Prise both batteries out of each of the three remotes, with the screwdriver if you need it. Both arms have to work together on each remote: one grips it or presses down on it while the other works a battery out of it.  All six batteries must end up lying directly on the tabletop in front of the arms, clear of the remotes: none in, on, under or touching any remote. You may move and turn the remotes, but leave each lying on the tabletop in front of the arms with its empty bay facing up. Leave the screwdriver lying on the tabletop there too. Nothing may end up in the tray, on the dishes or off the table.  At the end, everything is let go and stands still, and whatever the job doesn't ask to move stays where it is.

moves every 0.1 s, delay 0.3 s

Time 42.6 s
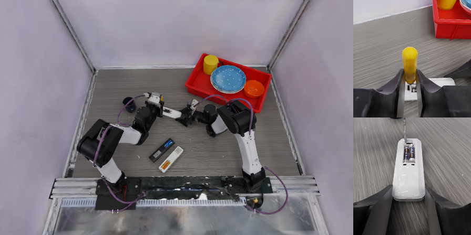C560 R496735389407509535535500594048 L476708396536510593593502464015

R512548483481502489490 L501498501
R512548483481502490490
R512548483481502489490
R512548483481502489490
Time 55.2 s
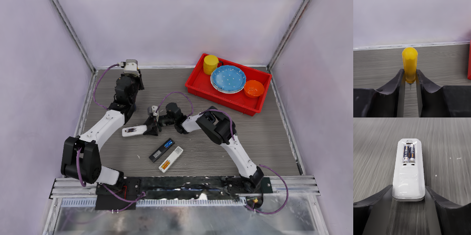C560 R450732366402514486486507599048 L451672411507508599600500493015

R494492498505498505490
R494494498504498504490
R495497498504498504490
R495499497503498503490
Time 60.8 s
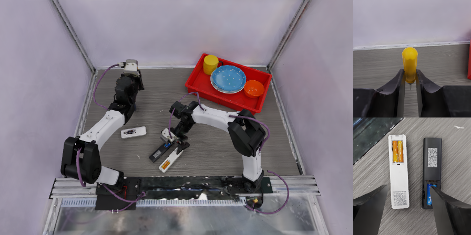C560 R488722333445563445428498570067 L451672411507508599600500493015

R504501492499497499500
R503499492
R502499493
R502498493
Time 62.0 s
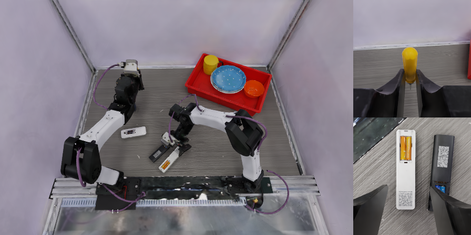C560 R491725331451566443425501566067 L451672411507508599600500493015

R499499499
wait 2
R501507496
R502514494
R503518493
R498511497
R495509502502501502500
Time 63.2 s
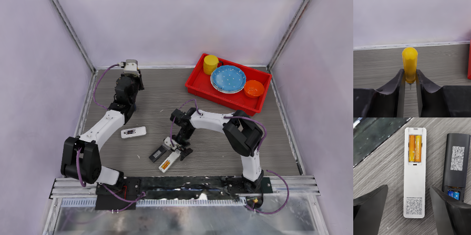C560 R492731327452565441424503565067 L451672411507508599600500493015

R498514502
R498515502
R498513501
R498511501
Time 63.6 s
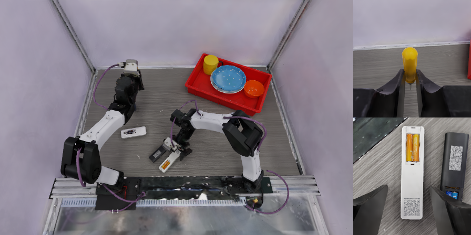C560 R492732328451565442424501565067 L451672411507508599600500493015

R499508501
R499507501
R500507501
R500507501
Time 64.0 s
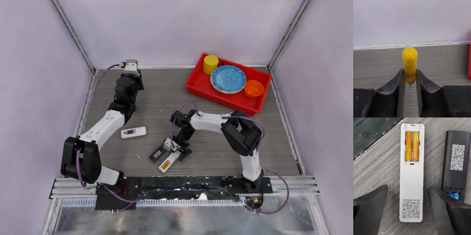C560 R492734328451565442424500565067 L451672411507508599600500493015

R500506501
R500504501
R500502501
hold
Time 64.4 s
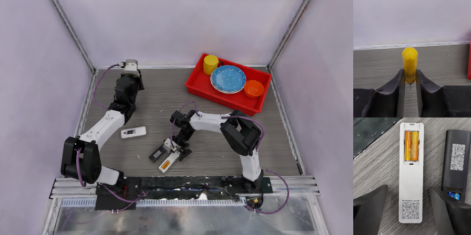C560 R492735328451565442424501565067 L451672411507508599600500493015

hold
hold
R500500500500500500460
R500500500500500500460
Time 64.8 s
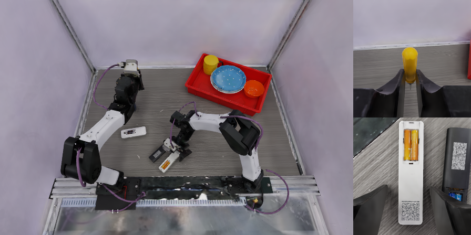C560 R491736328451565442424502566067 L451672411507508599600500493015

R500500500500500500464
R500500500500500500486
R500500500500500500486
R501500500500500500486
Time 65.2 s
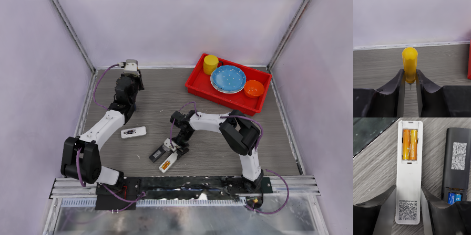C560 R491736328451565442425502566035 L451672411507508599600500493015

R500485501
R500471501
R499456502500502500490
R498443503501503501490
R499443510502511502490
R501448516502518502490
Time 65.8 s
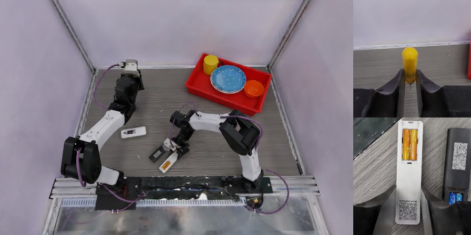C560 R492734328452565441425503566035 L451672411507508599600500493015

R504463528501525501490
R506478538500528500490
R506489549501530500490
R504493554503530500490
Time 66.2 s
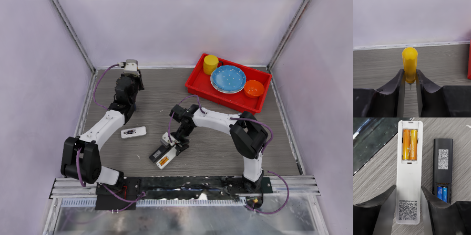C560 R491721329446565446430502572035 L451672411507508599600500493015

R502492556505530501490
R501488558506530502490
R501486559507530502490
R501485561507531502490
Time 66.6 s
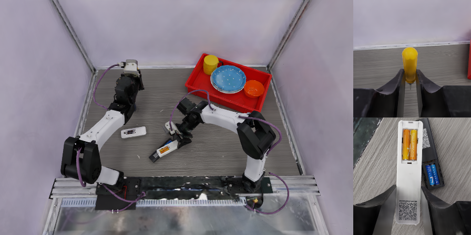C560 R493721340435565459452507588035 L451672411507508599600500493015

R502485562508531502490
R503486562508531502490
R504486563508531502490
R504487564508532502490
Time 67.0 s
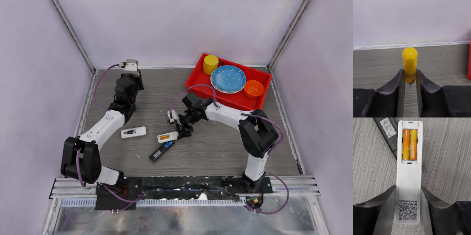C560 R494722352429566475474508596035 L451672411507508599600500493015

R504488565507532501490
R504490566507533501490
R504494565507533501490
R503494565508533501490
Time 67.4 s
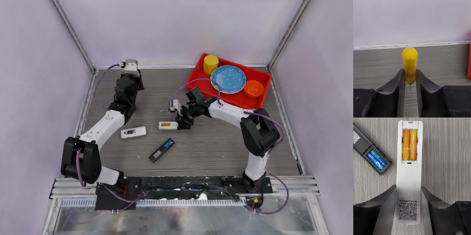C560 R496721366425567498504507600035 L451672411507508599600500493015

R501500556509525502490
R500504547510518503490
R499506539511511503490
R500501532510508503490
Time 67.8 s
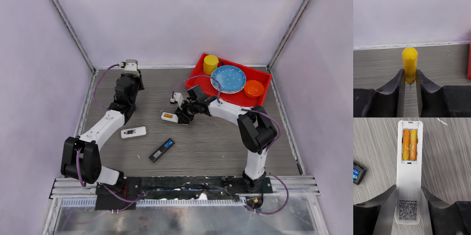C560 R498725377430570516530508595035 L451672411507508599600500493015

R501501526510506502490
R502501524509506502490
R502503522509505502490
R502503521508505502490
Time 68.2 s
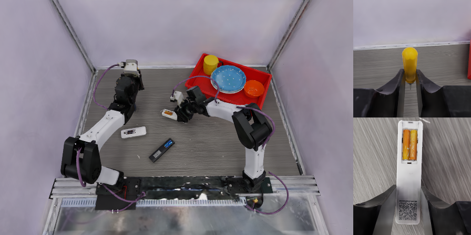C560 R498730383431569522537507593035 L451672411507508599600500493015

R502502521508505501490
R502500521508505502490
R502499521509505502490
R502500520508505501490
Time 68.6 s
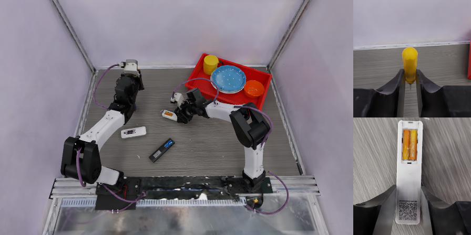C560 R498734383431569523538507592035 L451672411507508599600500493015

R503500519507505501490
R504499518506505500490
R505498517506505500490
R505498516505505499490
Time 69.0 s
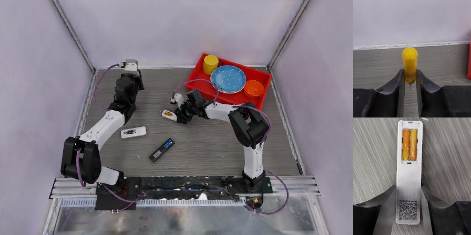C560 R497735384430567525538505592035 L451672411507508599600500493015

R506498516505505499490
R506498516505505499490
R505498514505504499490
R504498512504504500490
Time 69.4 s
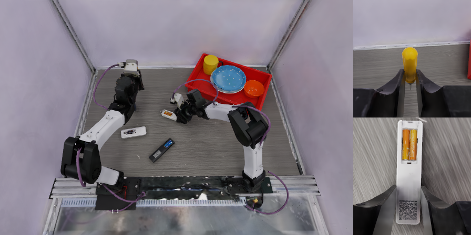C560 R497735385430567525538505592035 L451672411507508599600500493015

R502498508503502500490
R500497504
R498497500
R498497499
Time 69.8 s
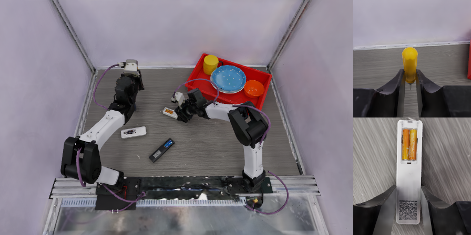C560 R498736388432566530541502591035 L451672411507508599600500493015

R498498499
R498497499
R498498499
R498498499
R498498499
R498498499
R498498499
R498498499
R498498499
R498498499
R499498499
R499498499
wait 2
R499499500500500500529
R500499500500500500529
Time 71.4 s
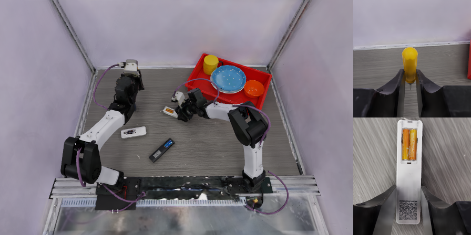C560 R499735389432566531542501591035 L451673411507508599600500493015

R500499500500500500525
hold
hold
hold
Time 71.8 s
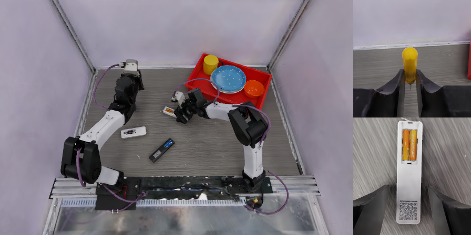C560 R498735389431566531542501591062 L451673411507508599600500493015

hold
R501495500502501504500 L512508495500503500490
R502490499504501508500 L524517490500506500490
R502486498506501512500 L534524486500508500490
R501483500505501511500 L529517489501507500490
R500482505507502513500 L528511490503507499490
